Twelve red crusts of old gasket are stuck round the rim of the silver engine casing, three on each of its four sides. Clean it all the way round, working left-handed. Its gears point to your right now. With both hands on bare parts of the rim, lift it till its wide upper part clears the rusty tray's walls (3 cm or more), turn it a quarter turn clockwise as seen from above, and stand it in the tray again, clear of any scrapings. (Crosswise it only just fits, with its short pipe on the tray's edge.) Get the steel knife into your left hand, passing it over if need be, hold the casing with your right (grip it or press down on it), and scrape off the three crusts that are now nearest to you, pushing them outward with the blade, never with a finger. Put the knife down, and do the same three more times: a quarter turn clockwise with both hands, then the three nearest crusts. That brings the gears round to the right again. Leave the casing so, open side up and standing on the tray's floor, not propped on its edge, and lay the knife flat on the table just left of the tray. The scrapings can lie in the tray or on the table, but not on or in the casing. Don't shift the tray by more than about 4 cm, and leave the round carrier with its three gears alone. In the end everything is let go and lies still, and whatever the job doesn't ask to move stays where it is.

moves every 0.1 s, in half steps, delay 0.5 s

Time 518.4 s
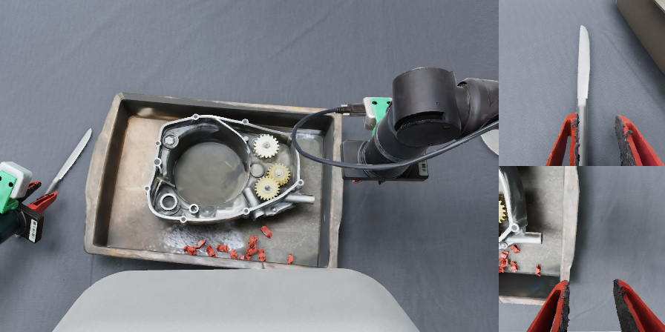C570 R549678308500600500600500501029 L425709314538564567588498452030

L496494502
L499494502
hold
hold
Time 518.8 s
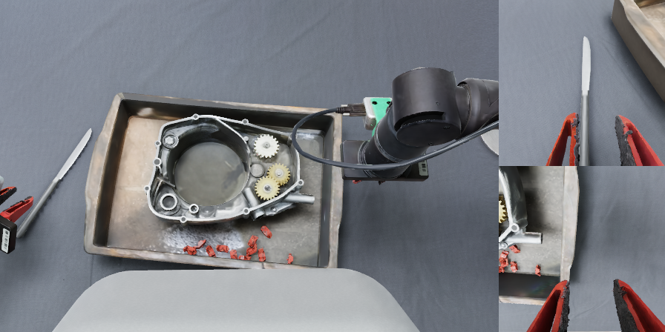C570 R549678308500600500600500501029 L420699309536564567588499453030

hold
hold
hold
hold
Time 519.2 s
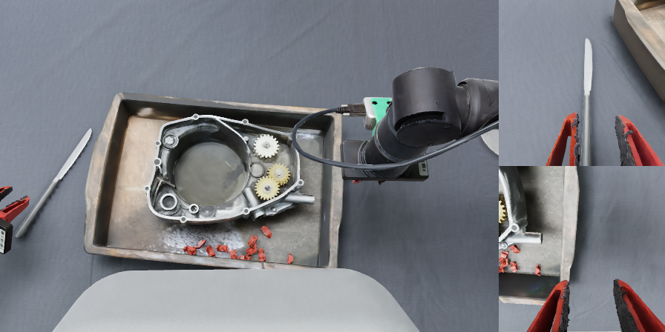C570 R549678308500600500600500501029 L420699309536564567588499453030

hold
hold
hold
hold
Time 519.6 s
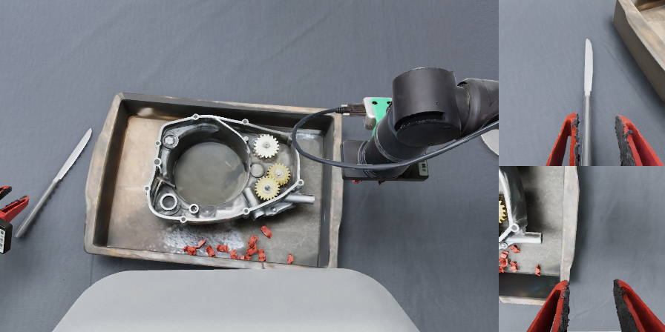C570 R549678308500600500600500501029 L420698309536564568588499453030

hold
hold
hold
hold
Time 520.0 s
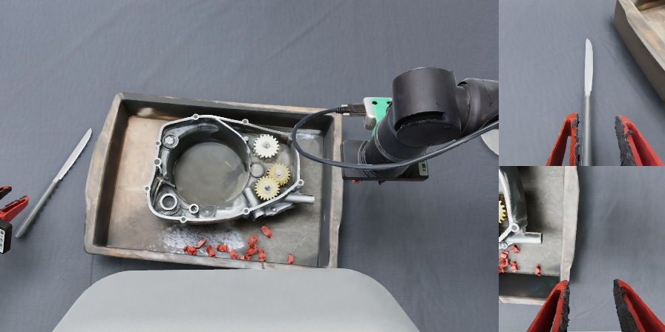C570 R549678308500600500600500501029 L420698309536564568589499453030

hold
hold
hold
hold
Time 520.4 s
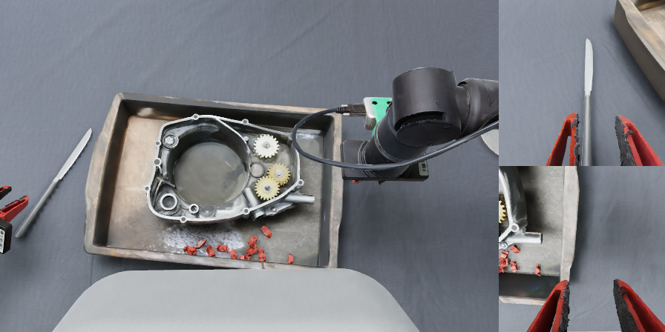C570 R549678308500600500600500501029 L420698309536564568589499453030

done
